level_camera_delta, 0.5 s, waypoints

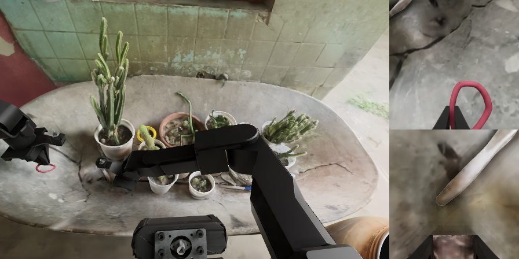R -203 687 325, -44 89 9, 13 -4 99, 34. L -395 544 308, 15 98 -8, 3 -9 -100, 4. Camera 720, 6 76 65, 100 -8 0

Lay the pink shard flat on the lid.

R520418476496517493489 L500500500500500500496
